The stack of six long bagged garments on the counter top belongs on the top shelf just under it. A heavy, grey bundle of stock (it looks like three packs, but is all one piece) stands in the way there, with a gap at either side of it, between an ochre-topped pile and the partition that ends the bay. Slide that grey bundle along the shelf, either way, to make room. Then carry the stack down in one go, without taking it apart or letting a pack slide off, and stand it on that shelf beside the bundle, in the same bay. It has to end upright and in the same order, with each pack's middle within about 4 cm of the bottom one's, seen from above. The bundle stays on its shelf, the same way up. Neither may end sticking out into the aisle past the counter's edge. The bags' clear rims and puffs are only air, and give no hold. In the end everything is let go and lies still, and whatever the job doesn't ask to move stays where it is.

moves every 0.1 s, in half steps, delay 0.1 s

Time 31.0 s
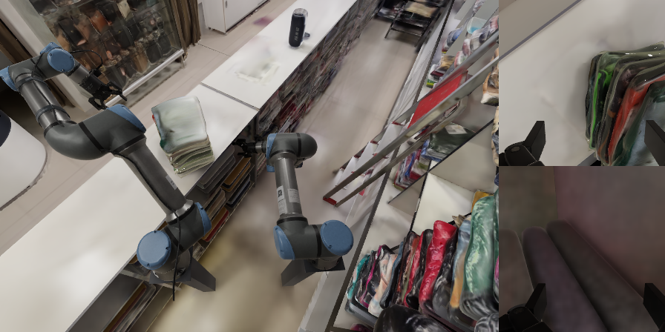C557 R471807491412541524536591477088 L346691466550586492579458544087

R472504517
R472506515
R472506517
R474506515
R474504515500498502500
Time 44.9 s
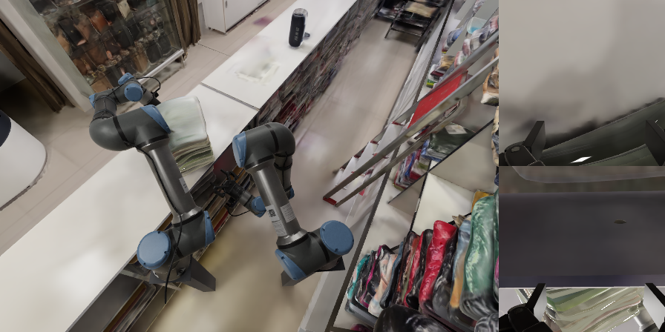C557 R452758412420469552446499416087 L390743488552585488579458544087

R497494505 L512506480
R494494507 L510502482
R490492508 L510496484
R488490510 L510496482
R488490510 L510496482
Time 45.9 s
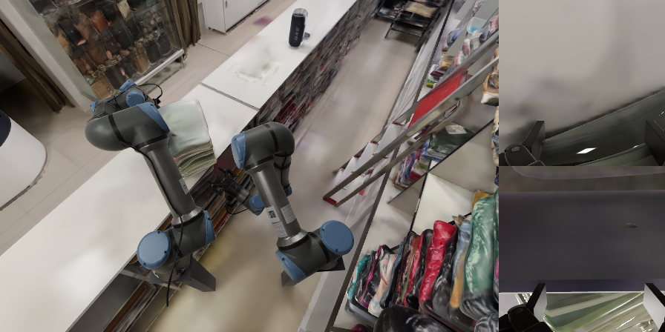C557 R449756415420469552446499416087 L394744477553584488577458547087

R495494505 L502496470500490500500
R497494505 L501494478502494500500
R497494505 L503494478500494500500
R497494505 L505496477500492500500
R497494505 L507496469500490500500
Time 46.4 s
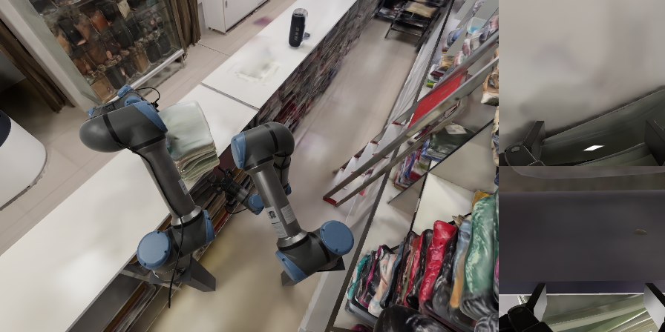C557 R448756415420469552446499416087 L395744471554584491574458552087

R495494505 L507496469502490500500
R495494505 L505496468500492500500
R495494505 L507496469500490500500
R497494505 L505496475500492500500
R497494505 L507496475500492500500
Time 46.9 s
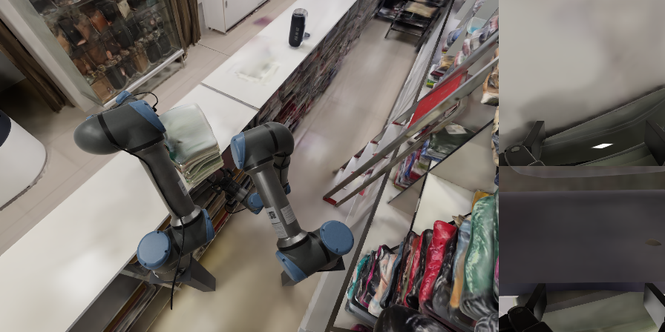C557 R448756416420469552446499416087 L396744464555584495570458558087

R497494505 L508498473500492502500
R495494505 L509498467500490500500
R495494505 L509496469502490500500
R495494505 L508496471500490500500
R497494505 L508496471500490500500
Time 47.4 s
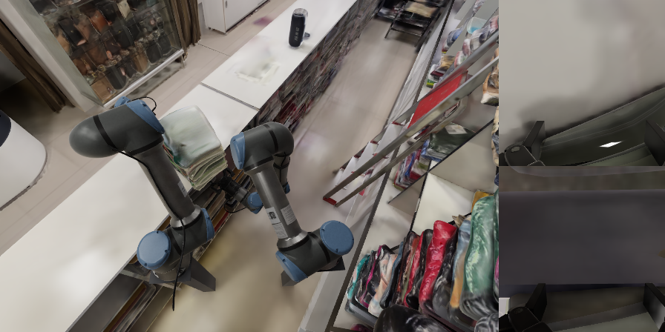C557 R447755416420469552446499416087 L398744457555584500566458562087

R497494505 L505496477500492500500
R497494504 L507496477500494500500
R500494502 L509496475500492500500
R500496502 L512498470500490500500
R500496502 L512498470502490500500
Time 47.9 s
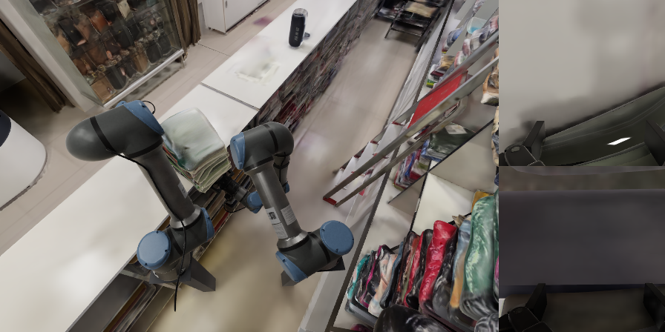C557 R447755417420469552446499416087 L400744451554584503562458567087

L512498474500492500500
L509496475500492500500
L508496479500492500500
L505496487
L504498489500496500500
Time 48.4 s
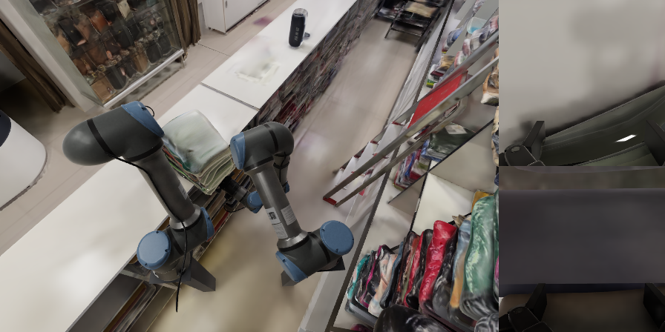C557 R446754417420469552446500416087 L402744446554584507557458570087

L505498487500496500500
L508498483500494500500
L507498485
L506498489500496500500
L506498489500496500500
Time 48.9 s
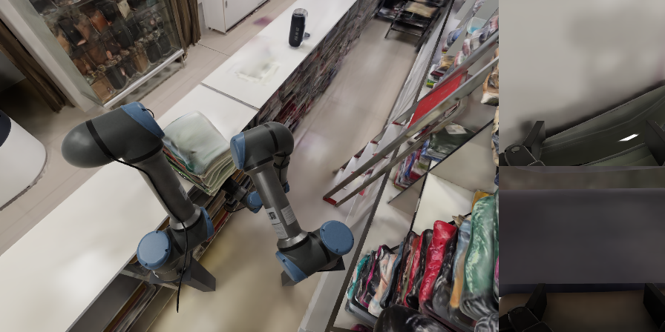C557 R446754417420469552446500416087 L404744442554584508555458572087

L504496491
L504496491502496500500
L504498493
L506498493
L503498495500498500500
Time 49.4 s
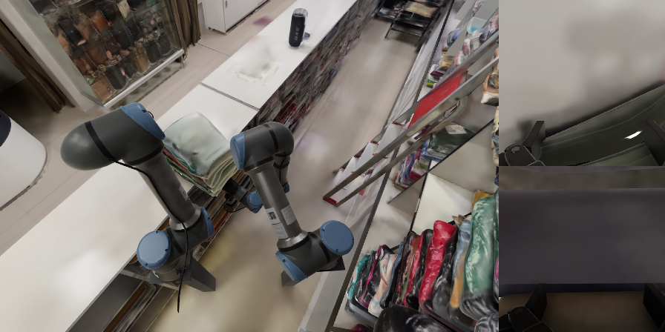C557 R446754417420469552446500416087 L405744440554584510553457574087

L503498495
L501498494500496500500
L503498495
L503498495
L503498496
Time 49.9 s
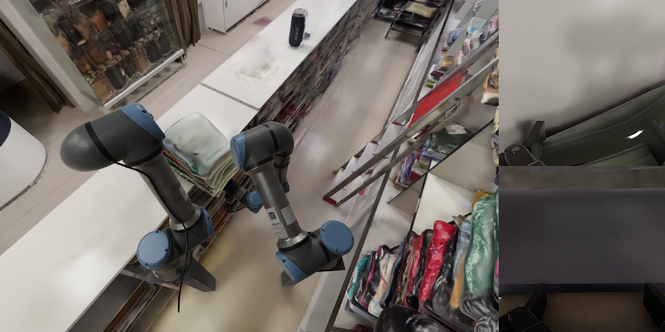C557 R446754417420469552446500416087 L405744439553584511551458575087

L503498495
L503498495500498500500
L503498495
L503498496
L503496496500498500500
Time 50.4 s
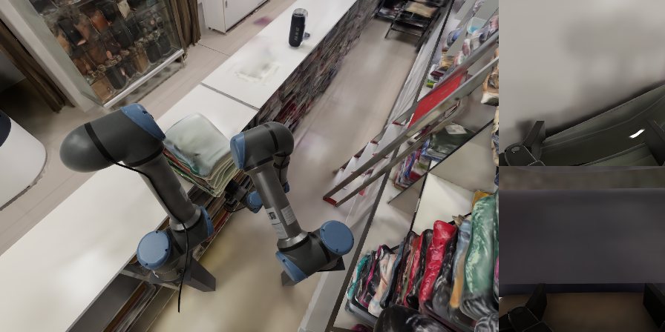C557 R446754417420469552446500416087 L406744438553584511551458575087

L503498495
L501498496
hold
hold
hold
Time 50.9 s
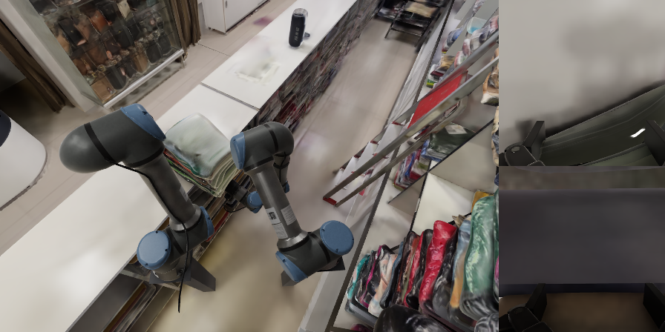C557 R446754417420469552446500416087 L406744437553584512550458576087

hold
L486458509
L472418519
L469400522
L476414517
L487422512498498508500
L492418511495496515500
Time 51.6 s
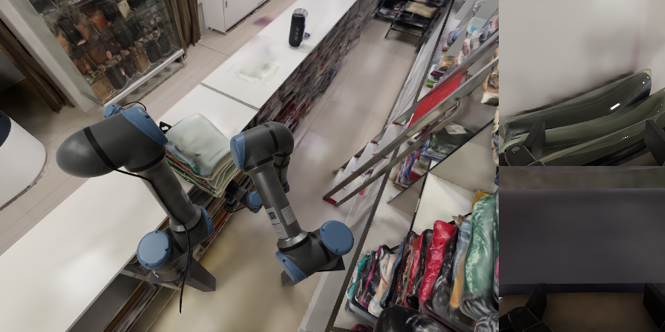C557 R446754417420469552446500416087 L401727440553584512550458576087

L501406506493494523500
L503392505491494525500
L505384503492494527500
L505382505490494527500
L505384505491494525500
